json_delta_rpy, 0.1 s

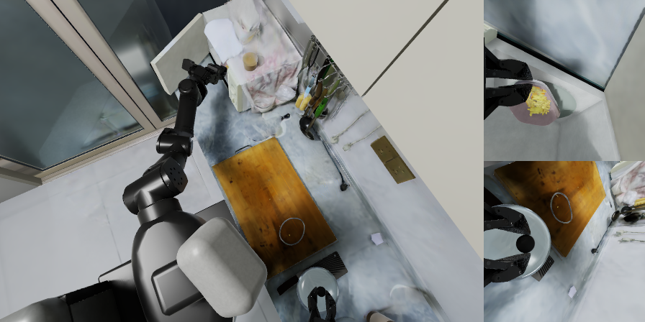R 336 -290 135, 53 52 -66, 71 -70 2, 35. L 441 787 102, 59 40 -70, 57 39 72, 4. Camera 160 25 1118, 13 27 -95, 90 -45 0

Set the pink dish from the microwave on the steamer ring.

{"right": {"grip": 0.26}, "left": {"position": {"x": -20.6, "y": -2.3, "z": 1.8}, "rotation": {"roll": -0.1, "pitch": 0.5, "yaw": 0.1}, "grip": 0.00}}
